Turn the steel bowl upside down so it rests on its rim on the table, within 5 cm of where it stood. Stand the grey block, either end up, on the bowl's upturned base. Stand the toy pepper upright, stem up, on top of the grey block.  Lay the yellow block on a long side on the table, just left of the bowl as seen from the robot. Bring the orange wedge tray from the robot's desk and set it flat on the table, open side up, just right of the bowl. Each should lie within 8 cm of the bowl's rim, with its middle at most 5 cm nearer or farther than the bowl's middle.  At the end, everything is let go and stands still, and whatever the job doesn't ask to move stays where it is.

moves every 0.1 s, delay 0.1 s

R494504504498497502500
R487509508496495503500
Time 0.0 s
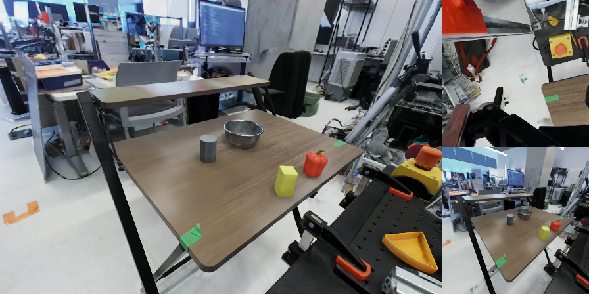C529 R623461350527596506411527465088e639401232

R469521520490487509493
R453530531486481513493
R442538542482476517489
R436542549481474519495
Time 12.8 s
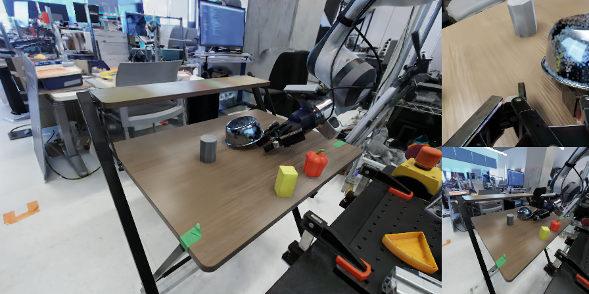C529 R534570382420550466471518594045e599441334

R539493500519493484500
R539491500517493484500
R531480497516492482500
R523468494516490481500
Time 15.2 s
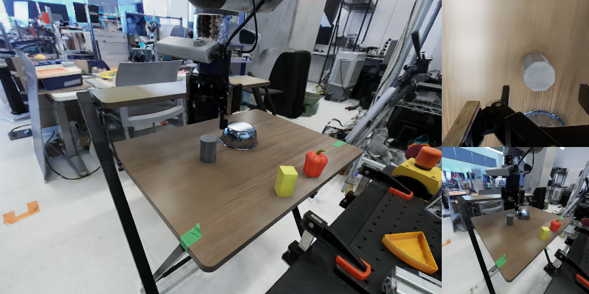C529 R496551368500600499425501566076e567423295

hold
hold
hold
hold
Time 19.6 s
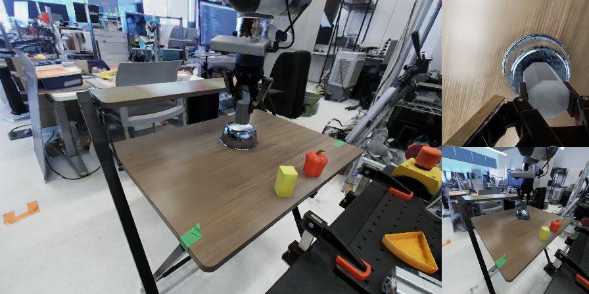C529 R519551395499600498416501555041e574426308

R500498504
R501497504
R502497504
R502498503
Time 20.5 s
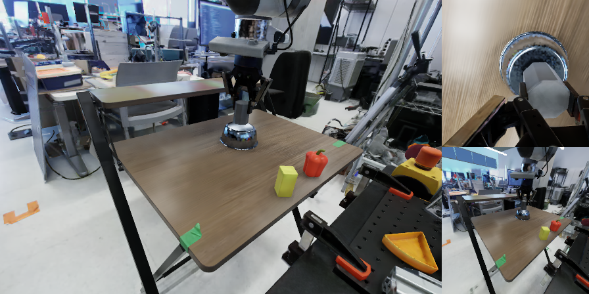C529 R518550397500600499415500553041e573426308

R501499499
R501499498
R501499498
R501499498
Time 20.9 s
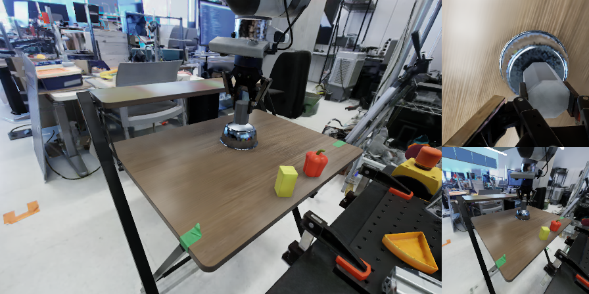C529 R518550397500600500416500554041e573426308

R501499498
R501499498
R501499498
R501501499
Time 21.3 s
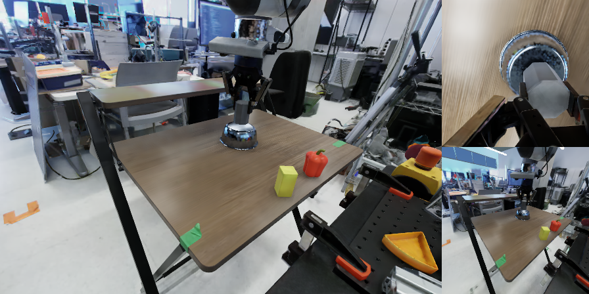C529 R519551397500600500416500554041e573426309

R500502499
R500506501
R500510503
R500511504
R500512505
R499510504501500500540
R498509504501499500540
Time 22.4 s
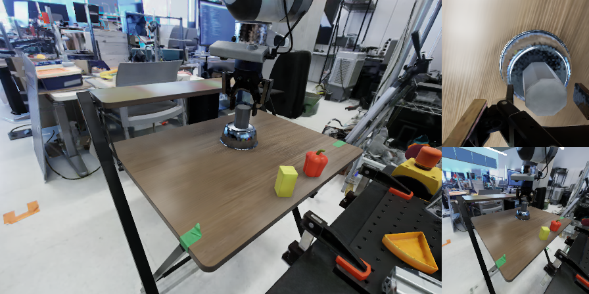C529 R519552397500600500416500554077e573427309

R500481498498495498507
R501468493497490497500
R504463479492478493500
R506462467488467491500
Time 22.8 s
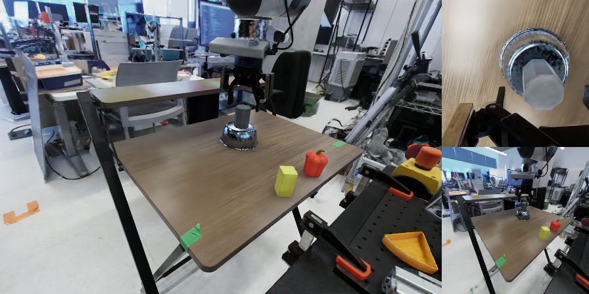C529 R519549397502600500414502550084e574426308

R508470456484458488494
R510479451482453487494
R511490450480450486493
R512497450479449486500
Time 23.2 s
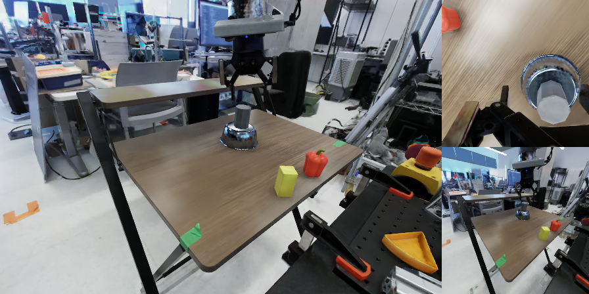C529 R522540382519598488402519506078e575422306

R512504451477449486495
R511509452476449486500
R511514452475450486495
R510519453474450485500
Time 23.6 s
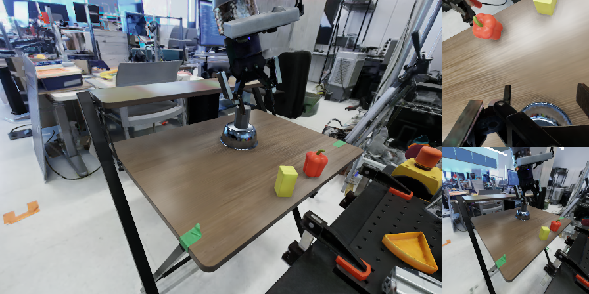C529 R526542366539590482416528454072e573423304

R510521453473451485500
R509521453471452484500
R509519456472456484500
R508517459473459484500
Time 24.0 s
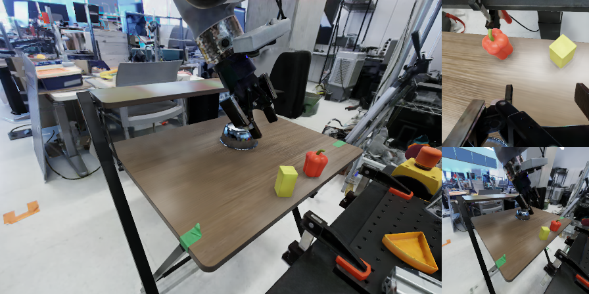C529 R529548351560578485452520415070e568427302

R506514467477466486500
R505511472479471488500
R503507482484480491500
R503504489488485493500
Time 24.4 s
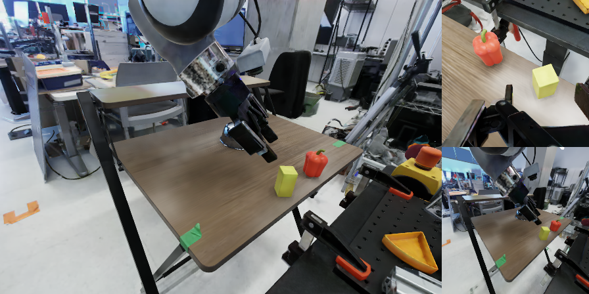C529 R531552341572569491480508402070e564430300

R502501496491491495500
R501499500494495496500
R500498501495497497500
R499499501496498497500
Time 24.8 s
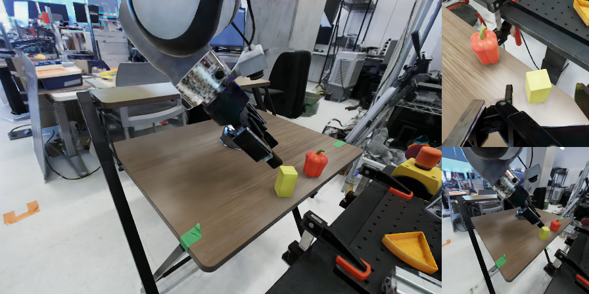C529 R532552339575566493488503401070e562432299

R499499501497498498500
R499500501497498498500
R499500501497499498500
hold
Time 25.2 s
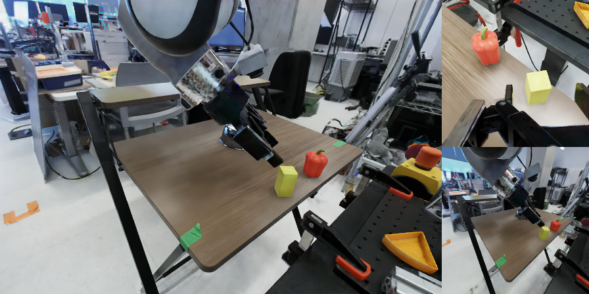C529 R532552339576565493490500401070e562432300

hold
hold
hold
hold
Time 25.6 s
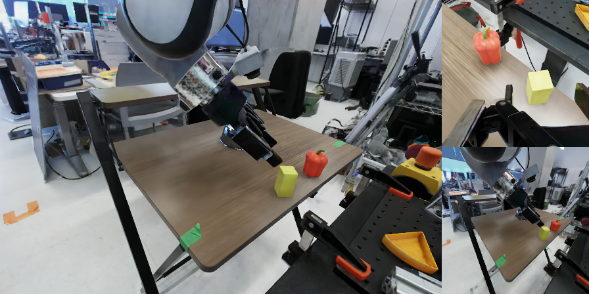C529 R531552340577564493491500400070e561434300

R500499498
R500500498
R500500498
R500500498
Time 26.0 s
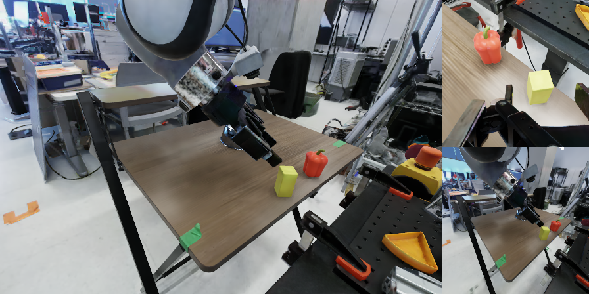C529 R531552340577564492490500400070e561434300

hold
hold
hold
hold
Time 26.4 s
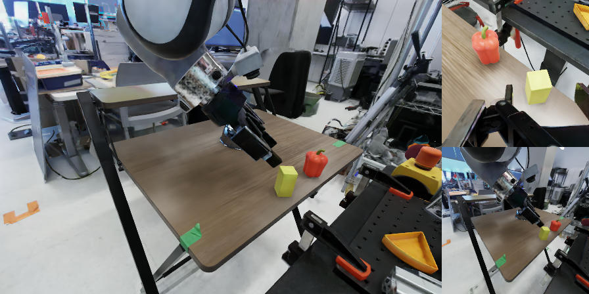C529 R531552339576564492490499401070e561434299

R502503499500497500500
R504506498500495500500
R510516498501491500500
R515525498501488500500
R519532500502489500493
R521534502502491501493
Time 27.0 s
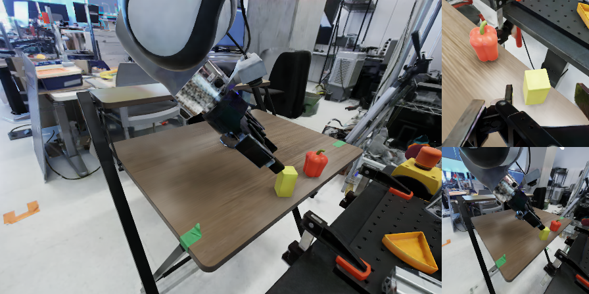C529 R534557337577564496496498400068e560434299

R518529504502494501494
R515524505502495501500
R510516506502496501500
R507512506502497501500
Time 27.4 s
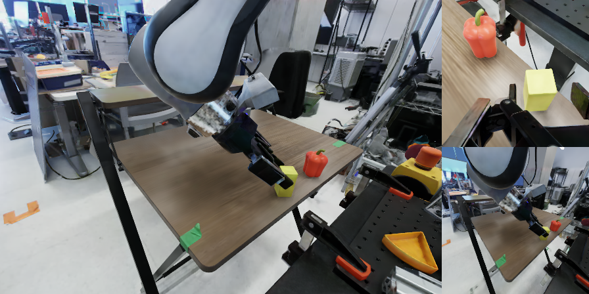C529 R538564337577563498499498400063e560435299

R504508505502497501500
R503506505502497502500
R502506505502497502460
R502506505502497501460
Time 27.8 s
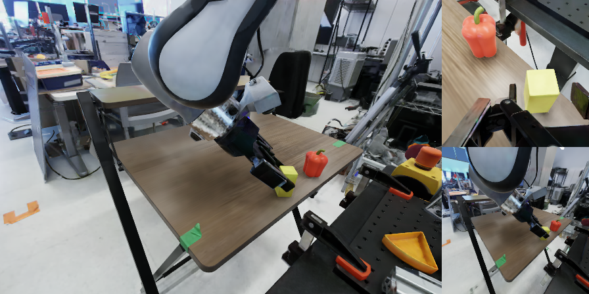C529 R538565337577563498499498400060e560435299

R503505505502497501460
R503505505502497501460
R502505504502498501460
R502503502502499501470
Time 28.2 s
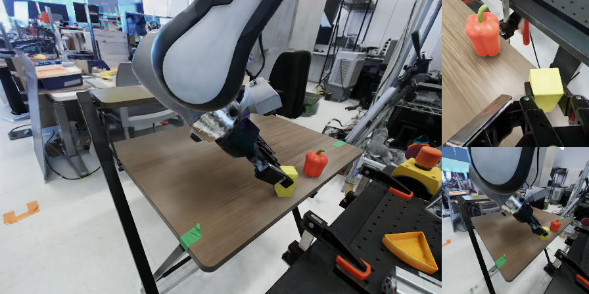C529 R539565338577563501502499400030e560435299

R500499501503501502470
R499495501504502502470
R494487505511506504490
R489479510518509506490
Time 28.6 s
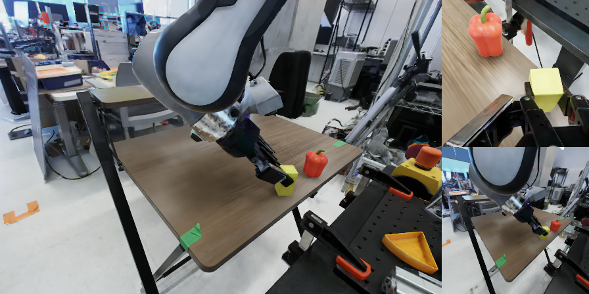C529 R538565339577564502501502400030e560434299

R482476517528514509490
R478474521535518511490
R474476524540521514490
R472479524543523516490
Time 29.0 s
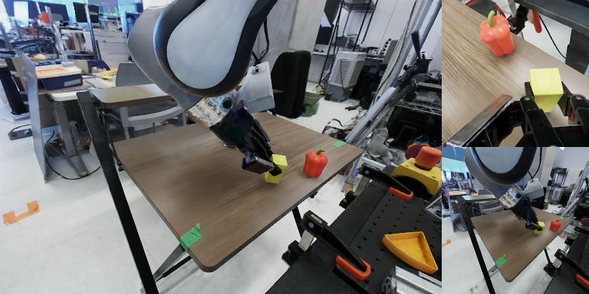C529 R532561346571570511484530406030e561431296

R472481525544525518490
R472481526544526519490
R472481527542528522490
R471481527541528524490
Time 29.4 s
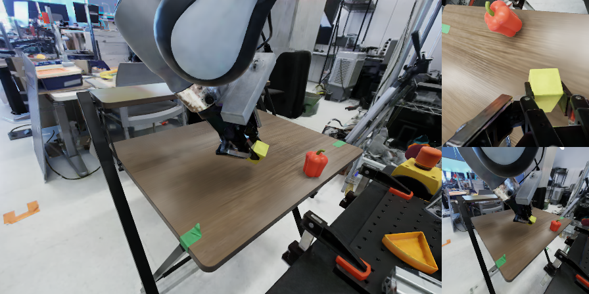C529 R522558355561575526455560434030e560429292

R471482528539529526490
R471483528538529528490
R471487527535529530490
R471491527534529532490
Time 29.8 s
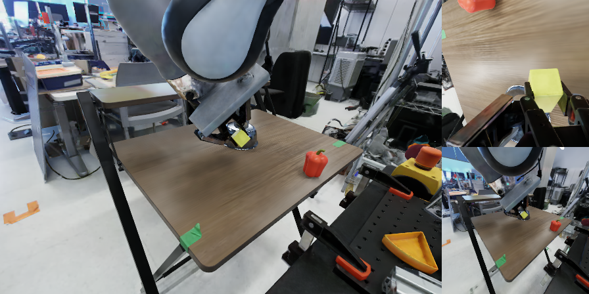C529 R512555364548578540424560475030e559428288

R471498526531529533490
R471504527529529534490
R473512525525527532490
R475518524522524530490
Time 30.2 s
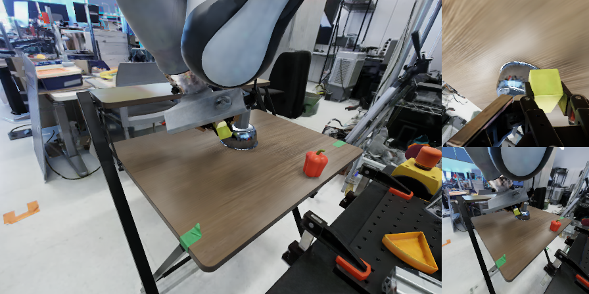C529 R504556372533579551406531514030e558429286

R479522520518520524490
R481524518515516520490
R484522514511511514490
R486520512508508509490
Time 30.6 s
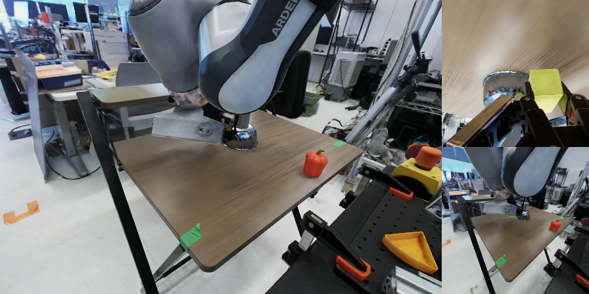C529 R500563376525579557406506533030e554434285

R488513509506505505490
R489508508505503503490
R490502507504502501490
R491499506504501501490
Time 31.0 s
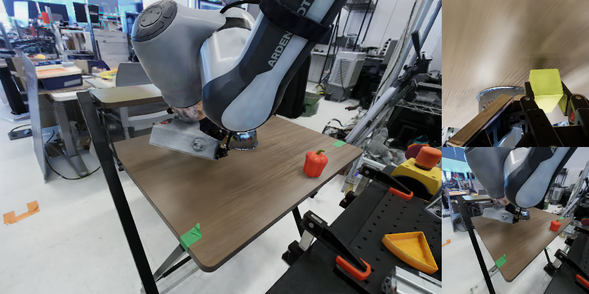C529 R499568377524578558407502536030e552438285

R492497506503501501490
R493496505503501500490
R494496505503501500490
R494497505503501500490
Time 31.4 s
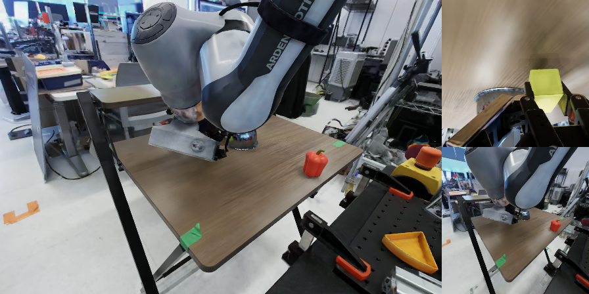C529 R498568378524578558407501536030e551439285

R495498504503501500490
R497499502
hold
hold
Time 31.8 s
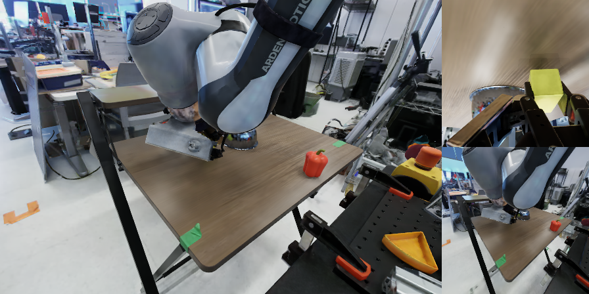C529 R497568378523577560407500536030e551440284

R502499500
R502498500
R502499500
hold
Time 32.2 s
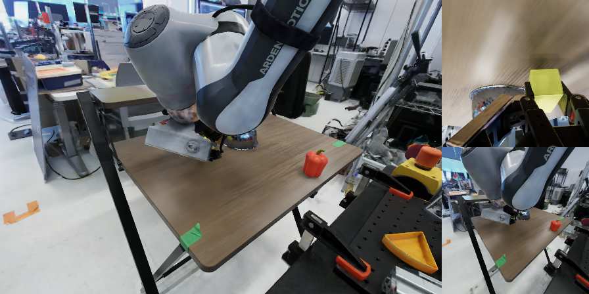C529 R497567379524576560407500537030e550441284

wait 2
R500501499
R500502500
R500505500
R499509501
R499510501
R498510502
R497508502499500501524
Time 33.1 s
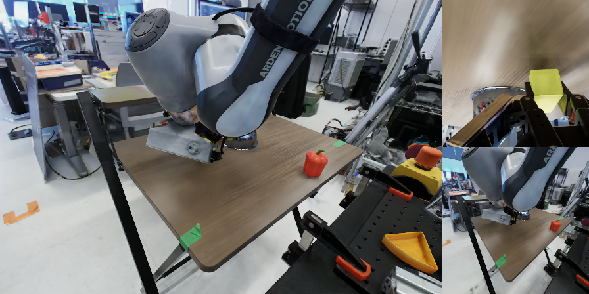C529 R498569379525576560407501537030e550441284

R497507502499500501524
R497505502499500501524
R497505501499500501516
R497498499499500501507
